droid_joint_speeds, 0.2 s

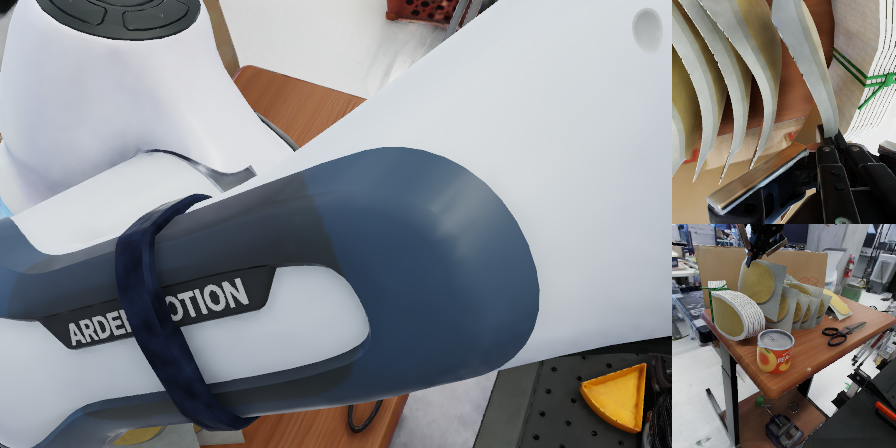R joints 57 32 -42 -111 50 150 -13, 665 208 147, 32 18 -93, 7 97 22, 5. Camera 363 353 670, 23 -54 -81, -92 -40 0

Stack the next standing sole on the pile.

[-0.10, -0.54, -0.13, -0.17, -0.03, -0.23, -0.21, 1.00]
